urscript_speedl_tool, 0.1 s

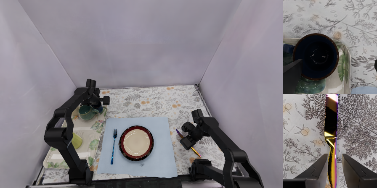R 300 740 248, 0 100 0, 84 0 54, 17. L -323 685 505, 0 93 37, 100 0 1, 86. Camera 797, -1 75 66, 100 2 0

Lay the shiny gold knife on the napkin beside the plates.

speedl(in_tool([0.001, 0.005, 0.000, -0.01, -0.02, -0.02]), a=5) # right
rq_move(202) # right
speedl(in_tool([0.000, 0.000, 0.000, 0.00, 0.00, 0.00]), a=5) # left
rq_move(0) # left
